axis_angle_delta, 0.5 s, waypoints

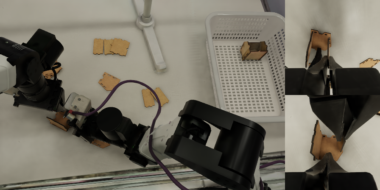R 213 142 21, 35 89 -31, 93 -37 0, 0. L 244 166 58, 0 5 -100, 98 -20 -1, 2. Camera 21 5 719, 37 -9 -93, -2 -100 9

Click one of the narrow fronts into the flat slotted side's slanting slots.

right position: -0.2 -0.5 -1.0; rotation: -0.87 0.49 0.00 1.8
left position: 0.0 0.4 -0.9; rotation: 0.54 0.84 -0.05 0.8; gripper: 0.0
